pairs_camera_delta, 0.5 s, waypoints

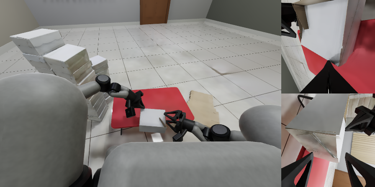R 143 135 542, -79 -17 59, -25 -79 -56, 65. L 16 76 562, 64 57 51, -76 42 50, 0. Base. Camera 534, 0 -70 -71

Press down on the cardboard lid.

R: position x=-2 y=+1 z=+0 rotation rx=+0.1 ry=+0.0 rz=+0.0 grip=+2 | L: position x=+0 y=+2 z=+2 rotation rx=+0.1 ry=+0.0 rz=+0.0
